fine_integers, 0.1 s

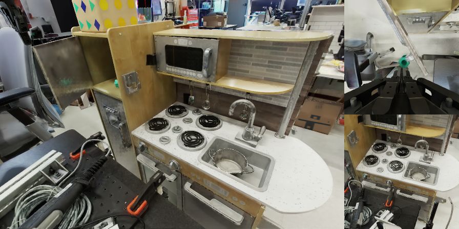R 339 442 515, 7 16 -98, 5 -99 -16, 1. Camera 196 -323 578, 62 57 -54, 65 -76 -5
33914,44229,51456,-29792,-616,-1039,103

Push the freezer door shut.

33839,44198,49712,-29808,-615,-978,2
